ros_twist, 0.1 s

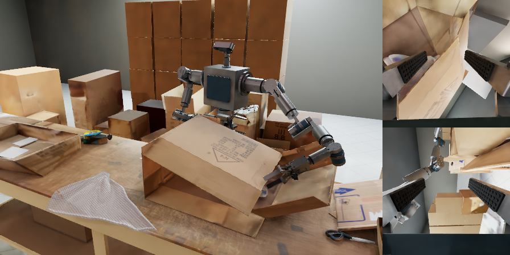R 158 285 227, -14 99 -4, 1 -3 -100, 92. L 584 663 150, 66 -59 -47, 62 8 78, 81. Camera 1701 1195 862, -70 -63 -34, -67 74 0

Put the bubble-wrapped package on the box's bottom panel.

right_twist: {linear: {x: 0.000, y: 0.000, z: 0.000}, angular: {x: 0.00, y: 0.00, z: 0.00}}
right_gripper: {position: 0.093}
left_twist: {linear: {x: -0.038, y: 0.034, z: 0.026}, angular: {x: 0.00, y: 0.00, z: 0.00}}
left_gripper: {position: 0.081}
